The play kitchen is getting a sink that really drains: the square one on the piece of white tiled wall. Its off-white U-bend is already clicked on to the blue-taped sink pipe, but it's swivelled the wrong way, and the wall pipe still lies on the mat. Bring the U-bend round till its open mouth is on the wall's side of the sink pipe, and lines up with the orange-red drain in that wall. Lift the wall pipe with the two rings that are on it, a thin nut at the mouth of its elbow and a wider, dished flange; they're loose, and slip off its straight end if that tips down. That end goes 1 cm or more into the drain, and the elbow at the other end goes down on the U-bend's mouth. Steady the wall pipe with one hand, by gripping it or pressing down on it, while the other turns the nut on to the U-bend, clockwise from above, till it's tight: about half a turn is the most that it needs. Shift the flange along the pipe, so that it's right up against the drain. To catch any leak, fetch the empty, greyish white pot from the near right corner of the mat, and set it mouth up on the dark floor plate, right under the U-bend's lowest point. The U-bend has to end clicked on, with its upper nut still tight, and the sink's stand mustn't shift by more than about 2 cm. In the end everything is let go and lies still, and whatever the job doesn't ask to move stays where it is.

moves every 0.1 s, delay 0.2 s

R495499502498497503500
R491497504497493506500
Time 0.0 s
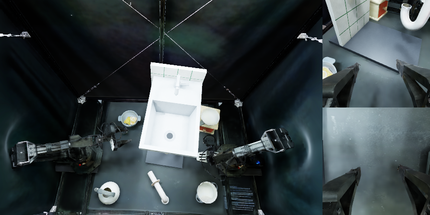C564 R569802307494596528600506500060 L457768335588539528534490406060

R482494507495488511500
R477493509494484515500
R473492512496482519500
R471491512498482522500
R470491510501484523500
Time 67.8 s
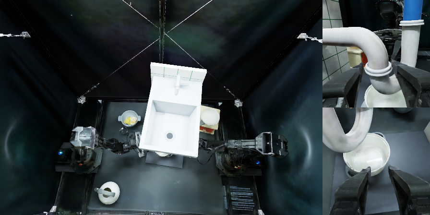C564 R523781322418553521524498597027 L499767327597485521522503402043

L503501502500508500490
L504501503500511500490
L505502504500515501490
L506501505500517500490
L507502504500517500490
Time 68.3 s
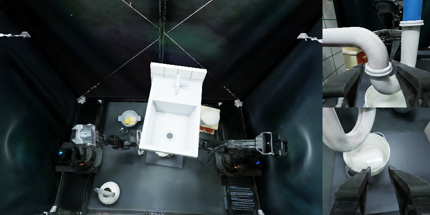C564 R523781322418553521524498597027 L501767329598485509509502400043

L507502503500517500490
L506502502500516501490
L505502502500516501490
L504501500500514500490
L503502499500512500490
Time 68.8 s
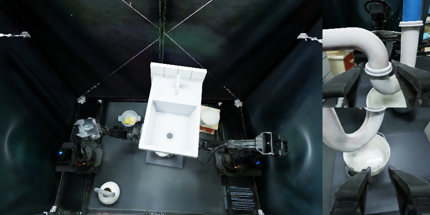C564 R523781322418553521524498597027 L505767331598485485486502401043

L502502499500509500490
L501501499500507500490
L500501498499504500490
L498501498
L498500498
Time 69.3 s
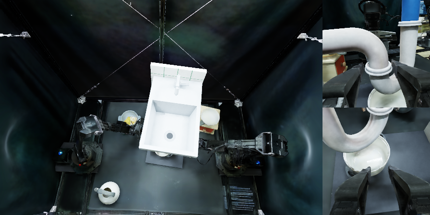C564 R523781322418553521524498597027 L507767331595485474475503403043

L498501497
L498501497
L498501498
L498501498
L499501498
L499501498
L499500498
L499500498
L499500498
L499500498
L499500498
L499500498
L499500498
L499500498
L499500498
L499500498
L499500498
L499500499
hold
L499501499500501500518
L499501499500501500518
L499501499500501500515
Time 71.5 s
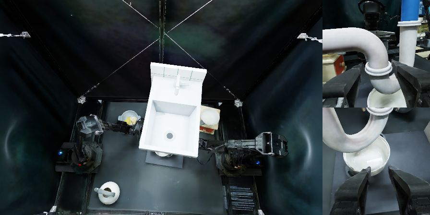C564 R523781322418553521524498597027 L507767331595485474474502404044

L500500502
L501499503
L501499503
L501500503
L491502505
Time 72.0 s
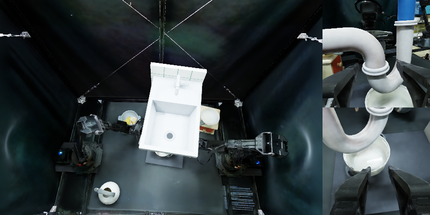C564 R523781322418553521524498597027 L506767330595485472472502404059

L481503506
L468501514500497502500
L460497519502495504500
L456487527503492506500
L454482532503490509500
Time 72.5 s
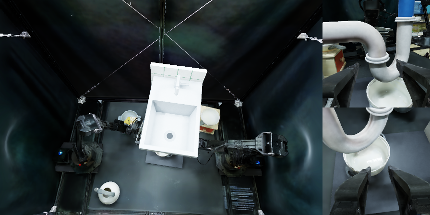C564 R523781322418553521524498597027 L498769334596487475475501403059

L460481531503490509500
L465484527503491509500
L475490517502494507500
L481492512502496505500
L489497505501498503500
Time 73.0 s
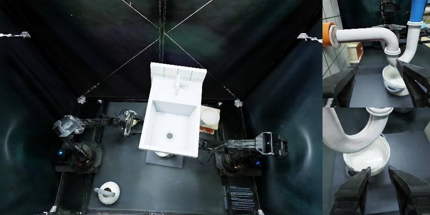C564 R523781322418553521524498597027 L481761348599500489489501401059

L495499502
L498501499
hold
hold
hold
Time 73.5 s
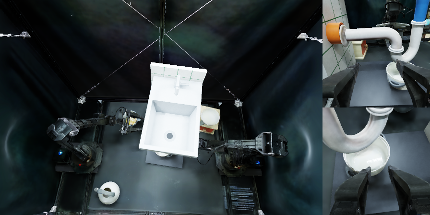C564 R523781322418553521524498597027 L479761350599502490490502401059

hold
hold
hold
hold
hold
hold
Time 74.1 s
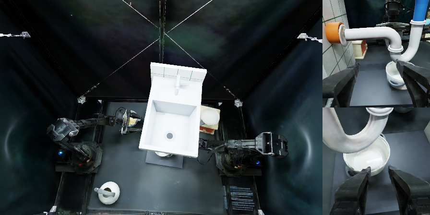C564 R523781322418553521524498597027 L479761349599502490490502401059

hold
hold
hold
hold
hold
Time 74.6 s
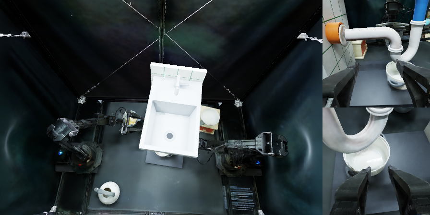C564 R523781322418553521524498597027 L479761349599502490490502401059

hold
hold
hold
hold
hold
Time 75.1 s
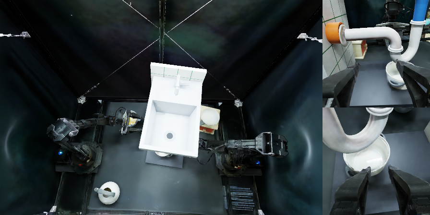C564 R523781322418553521524498597027 L479761349599502490490502401059

done
